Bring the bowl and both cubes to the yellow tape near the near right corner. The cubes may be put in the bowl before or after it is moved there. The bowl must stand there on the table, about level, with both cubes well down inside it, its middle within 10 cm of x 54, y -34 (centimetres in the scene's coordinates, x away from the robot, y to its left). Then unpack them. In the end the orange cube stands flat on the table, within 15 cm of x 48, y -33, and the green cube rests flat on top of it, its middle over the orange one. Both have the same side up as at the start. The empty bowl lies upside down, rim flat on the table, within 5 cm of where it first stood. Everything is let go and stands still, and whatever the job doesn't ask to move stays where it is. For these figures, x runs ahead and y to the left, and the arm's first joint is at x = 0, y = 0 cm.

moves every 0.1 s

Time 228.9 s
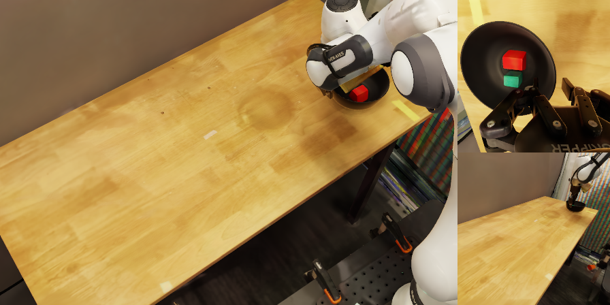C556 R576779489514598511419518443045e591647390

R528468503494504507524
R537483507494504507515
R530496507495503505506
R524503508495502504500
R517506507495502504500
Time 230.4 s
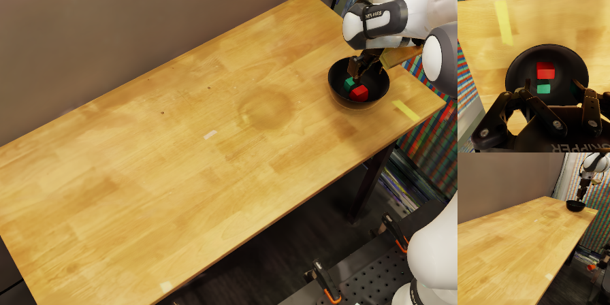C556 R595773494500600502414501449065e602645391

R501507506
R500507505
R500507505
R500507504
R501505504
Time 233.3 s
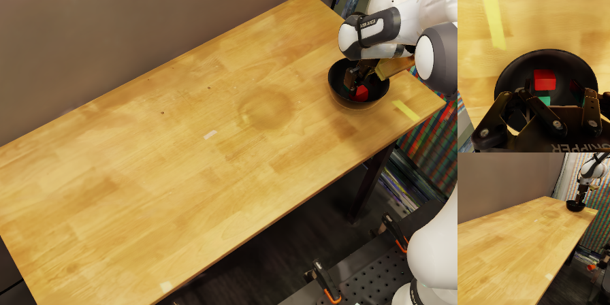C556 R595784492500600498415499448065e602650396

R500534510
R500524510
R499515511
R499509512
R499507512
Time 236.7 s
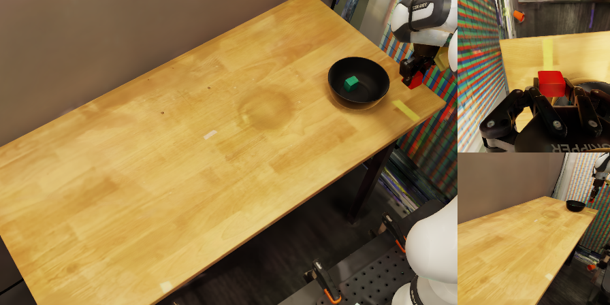C556 R627773491499600500415499448040e613645391

R516534505
R511532505
R507527507
R503524507
R502521507
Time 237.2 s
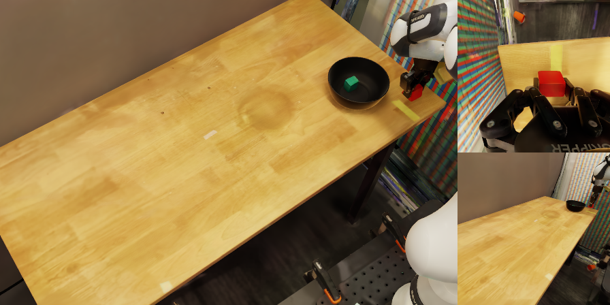C556 R630785491499600500415499448040e614650396

R502518507
R502515507
R501513507
R501512506
R501511506
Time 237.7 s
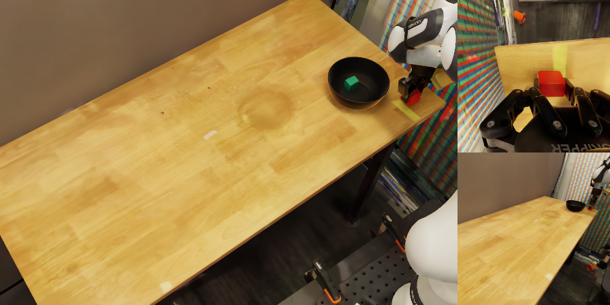C556 R630790491499600499415499448040e614653398

R501511506
R501509506
R501506506
R501504506
R501502506
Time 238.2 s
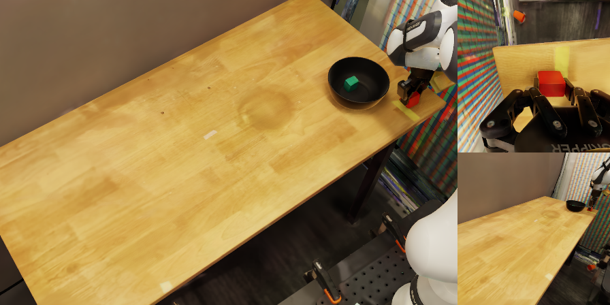C556 R630792491500600500415499448040e614654400

R500502506
R500502505
R500502503
R500501501
hold
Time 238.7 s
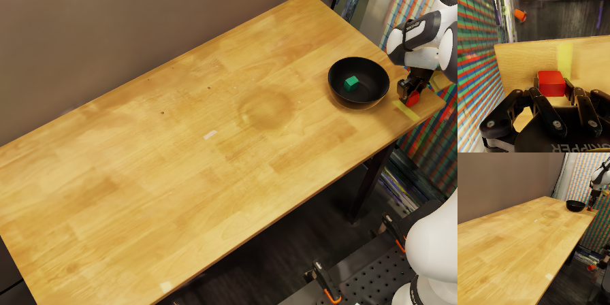C556 R631793492500600500415500448040e614655400

hold
hold
hold
R500499500500500500521
R500499500500500500521
R500499499500500500521
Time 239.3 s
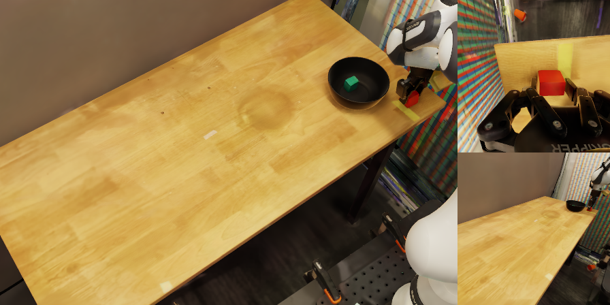C556 R631793492500600500415500448052e614655400

R500500499500500500514
hold
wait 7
R499479499
R499458499
R490440501
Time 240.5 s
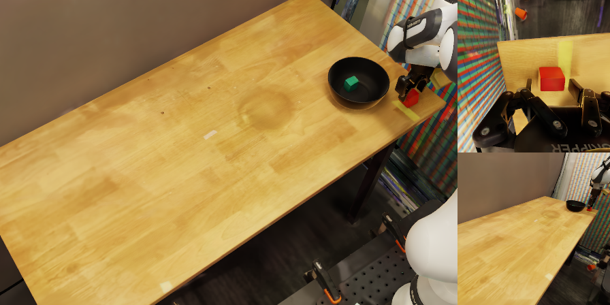C556 R630788494499600501415500448061e614653399

R481430500498501500500
R469441501498502499500
R460458503498503499500
R459475503497504498500
R458489505497504498500
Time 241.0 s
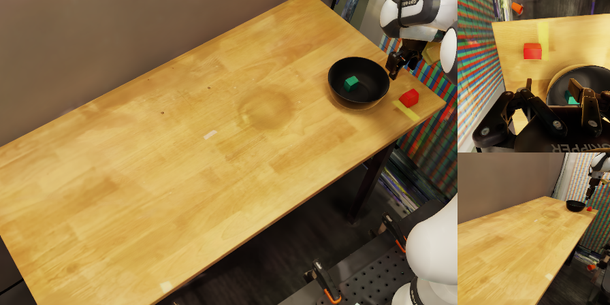C556 R618771497498600502415499447061e610646392

R459495507497504498500
R462497508497504497500
R461500511497504497500
R462503512497504497500
R465504513497504497500
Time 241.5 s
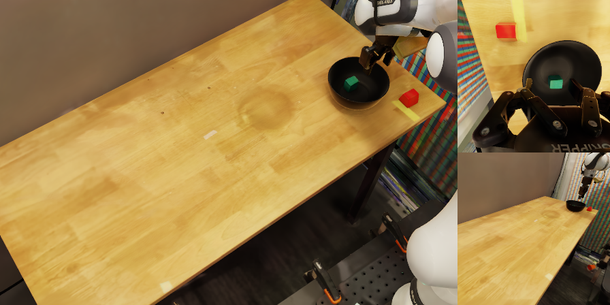C556 R601770500497600502414498449061e605647393

R476504511497504497500
R484509509498504497500
R490512507498504496500
R492514506498503496500
R492514507498503497500
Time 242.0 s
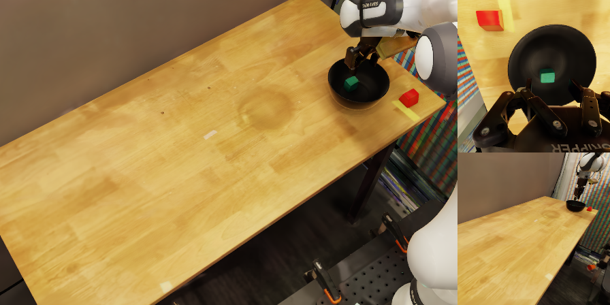C556 R593773501497600501413498450061e602650396

R493512507499503497500
R495510507499503497500
R495509507499503497500
R495508508500503497500
R495508508500503497500
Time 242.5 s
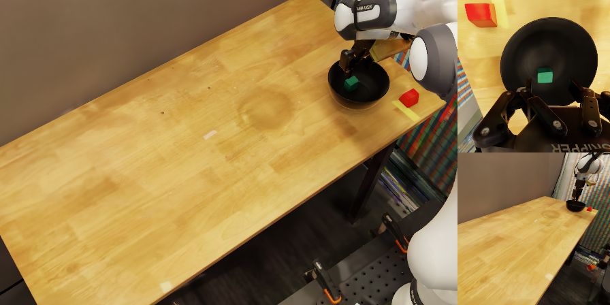C556 R591777502497600500413498450061e601653398

R496507507500503497500
R498505506500503497500
R500503506500503497500
R501502506500502497500
R501501506500502497500
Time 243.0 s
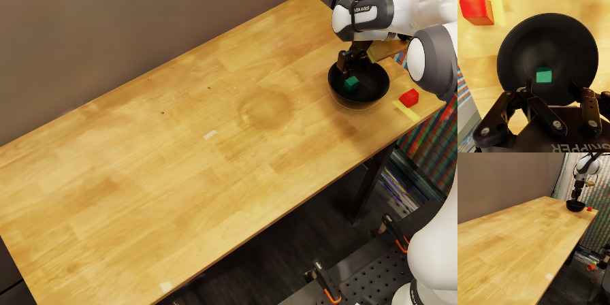C556 R590778502498600500413498451061e600654399

R501501505500502497500
R500501504500502497500
R500501502
hold
hold
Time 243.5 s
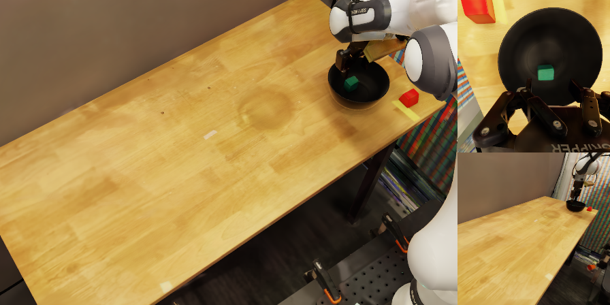C556 R589778504500600500412500452061e600655400

R502499499
R502499498
R502499498
R502499498
R502499498
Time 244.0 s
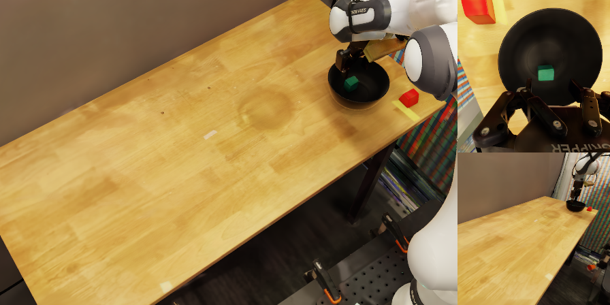C556 R590778504500600500412500452061e600655400

R501499499
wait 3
R500514499
R501528499
R501535499
R501538501
R500533504
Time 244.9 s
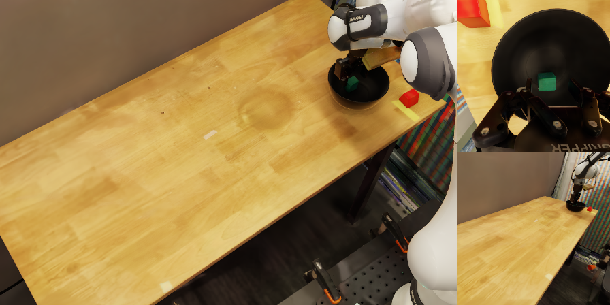C556 R590786502501600497412500453061e599658402

R500526505
R499516506503499501500
R499508507503500501500
R499504507503500501500
R499502507
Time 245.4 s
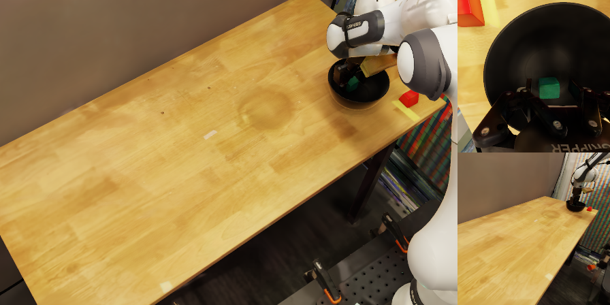C556 R590791502501600498412500453061e599660404

R499502506
R499503505
R499503504502500501460
R499503502501500501460
R499502500500500501460
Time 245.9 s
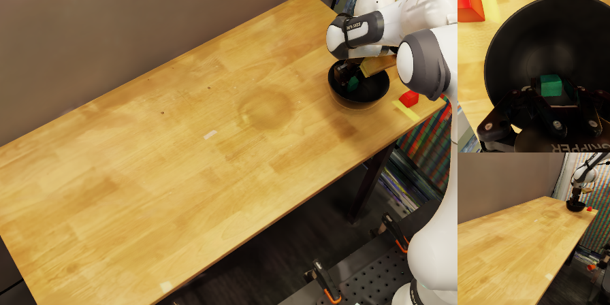C556 R590791503501600500412501453043e599661404

R499501500500500501460
R499500500500500501462
R499500500500500501468
R499500500500500501468
R499500499500500501468
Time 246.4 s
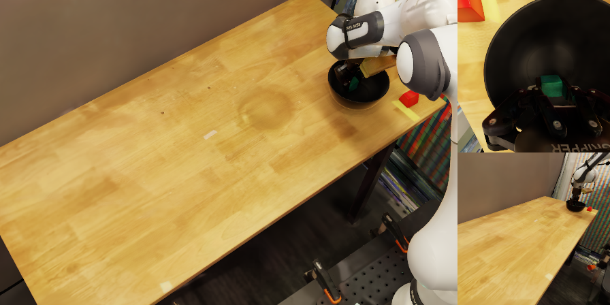C556 R590792504501600500412501453033e599661405

hold
hold
hold
hold
R500476499
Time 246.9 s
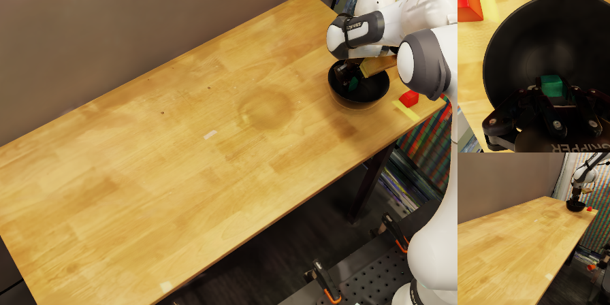C556 R590792504500600500412500453033e599660404

R501453499
R511434496499498500490
R522423489
R536437483498498500490
R545457478498498500490
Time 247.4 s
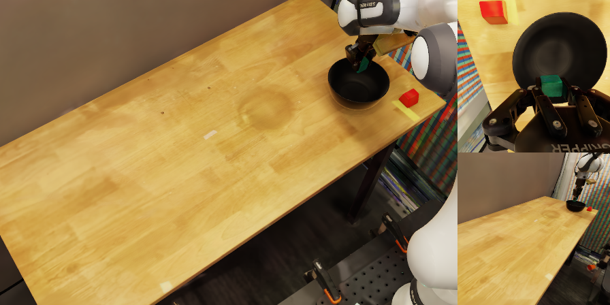C556 R596772506499600502413501451033e602653398

R549476473497498499490
R535489475497499499490
R533494475497499499490
R534494476
R540494476498498500490
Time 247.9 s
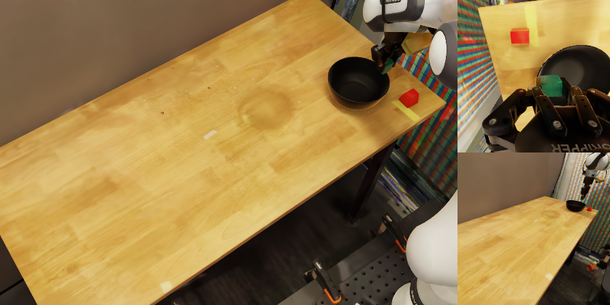C556 R611770500500600500414500450033e608648394

R533493480
R535498480
R535504481
R536508481500498499490
R528507484
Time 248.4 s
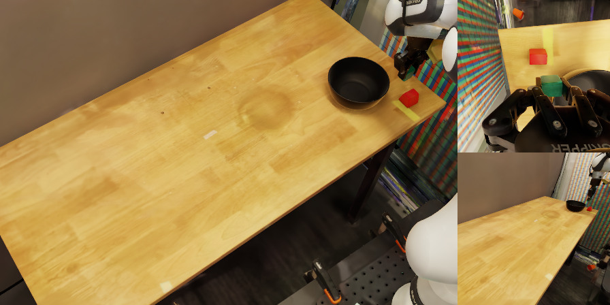C556 R625772496499600499414499448033e612647393

R519511487
R510514491
R506517493
R505518495
R506516496
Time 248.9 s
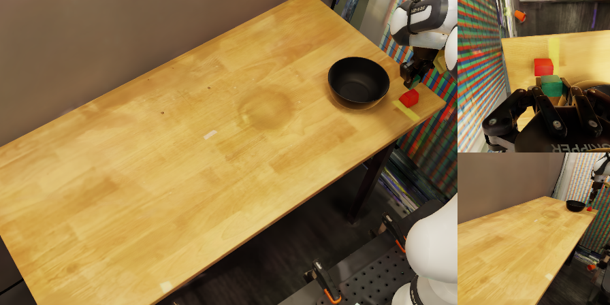C556 R628778493500600500415499448033e613648394

R506513497
R506510497
R505509498
R505509497
R505509497
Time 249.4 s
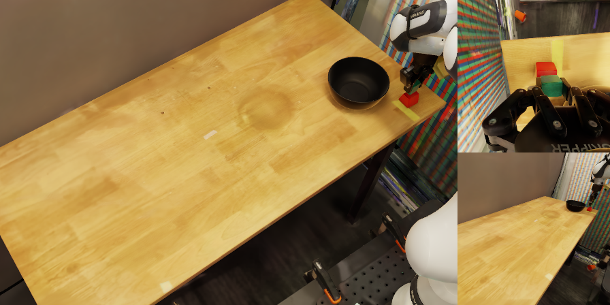C556 R630782493500600500415500448033e614650396

R504506497
R503503498
R502501498
R502499498
R502499498
R502499498
R502499498
R502499498
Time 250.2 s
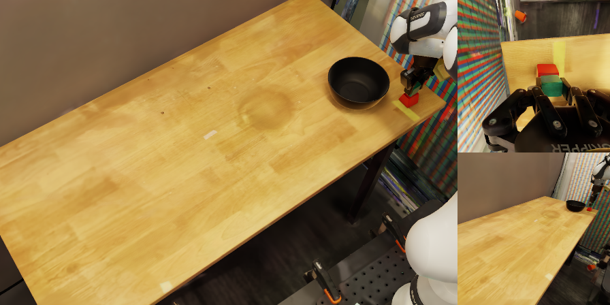C556 R630783493500600500415500448033e614651397

hold
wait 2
R499499499
R498499499
R499498499
R499498500
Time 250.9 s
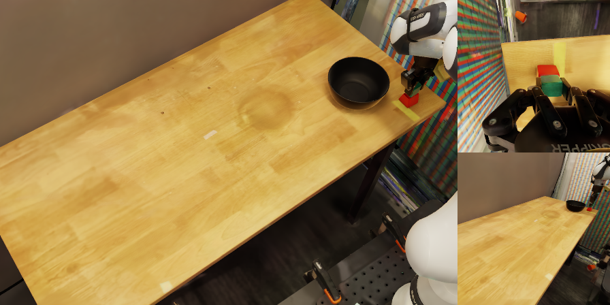C556 R631784492500600500415500448033e614651397

hold
hold
hold
hold
hold
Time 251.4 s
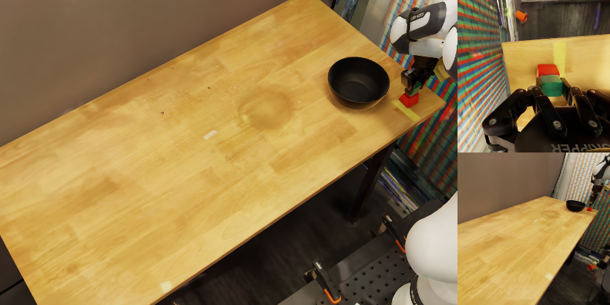C556 R631783493500600500415500448033e614650396

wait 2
R500502499
R500504500
R500504500
R500503501
R500503501
R500503502
R500503502
R500502502
R500502502500500500530
R500502502500500500530
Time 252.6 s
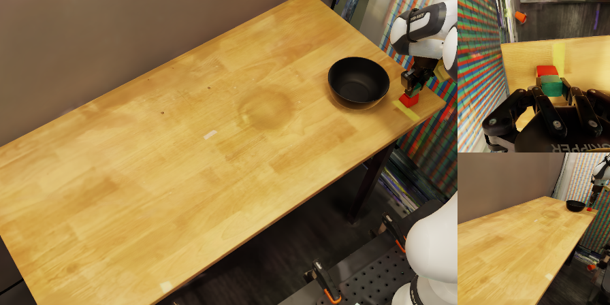C556 R631784492500600499415500448037e614650396

R500502502500500500530
R500502502500500500522
R500502502500500500513
R500502502
R500502502
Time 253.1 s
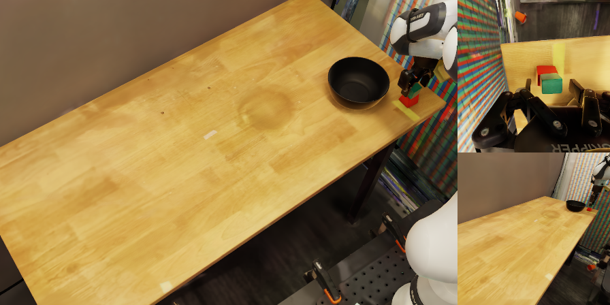C556 R631784492500600499415500448063e614651396

R500502502
R500501502
R500501502
R500500502
R500500502
R500500502
R498479501
